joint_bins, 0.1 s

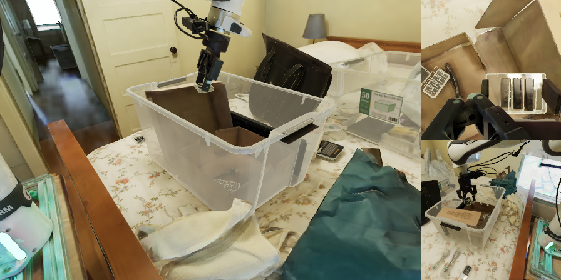R joints 10 26 -4 -93 11 97 18, 570 110 287, -35 12 -93, 27 96 3, 64. Camera 189 -557 538, 44 74 -51, 84 -54 -5

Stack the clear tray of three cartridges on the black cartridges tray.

132 127 132 133 124 121 123 68
